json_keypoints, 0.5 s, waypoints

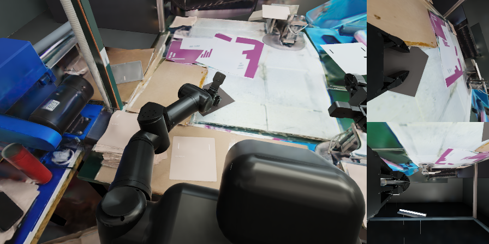R 656 -371 308, 99 13 0, 0 0 100, 2. L 755 123 18, 78 -4 -63, -22 -95 -22, 60. Camera -64 100 802, 61 13 -78, 21 -98 0
{"right": {"points": [537.4, -386.9, 307.9, 656.4, -371.1, 296.8, 656.4, -371.1, 318.7]}, "left": {"points": [661.2, 127.4, 92.8, 745.7, 85.3, 8.7, 763.6, 161.1, 26.7]}}

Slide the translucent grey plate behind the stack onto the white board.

{"right": {"points": [537.5, -387.0, 308.0, 656.4, -371.2, 297.7, 656.4, -371.2, 317.7]}, "left": {"points": [648.5, 106.0, 90.3, 731.6, 59.3, 7.1, 753.4, 134.5, 25.5]}}
